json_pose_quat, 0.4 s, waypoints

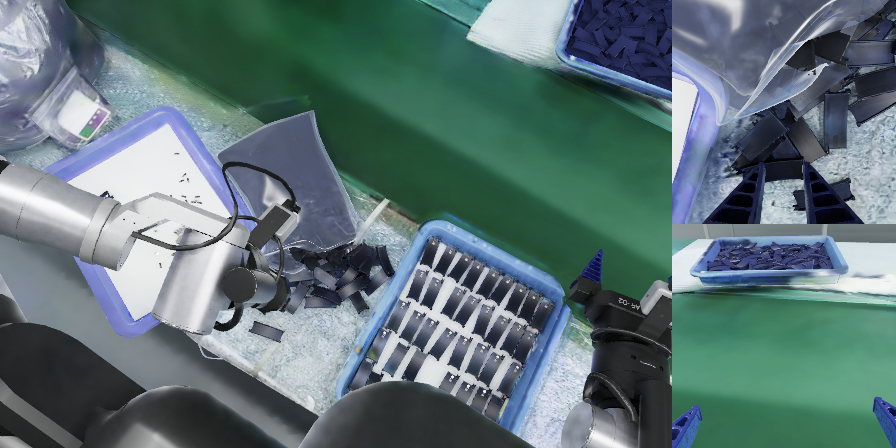R 538 -213 113, 95 16 -27, 17 -99 1, 103. L 236 245 63, 26 0 -97, -2 -100 -1, 26. Camera 122 44 898, 29 18 -94, 53 -85 0
{"right": {"position": [0.538, -0.213, 0.113], "rotation": [0.048, -0.795, -0.071, -0.601], "gripper": 0.103}, "left": {"position": [0.236, 0.245, 0.063], "rotation": [0.001, -0.991, 0.012, -0.131], "gripper": 0.026}}

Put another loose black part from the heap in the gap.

{"left": {"position": [0.246, 0.204, 0.039], "rotation": [0.001, -0.991, -0.011, -0.135], "gripper": 0.025}}
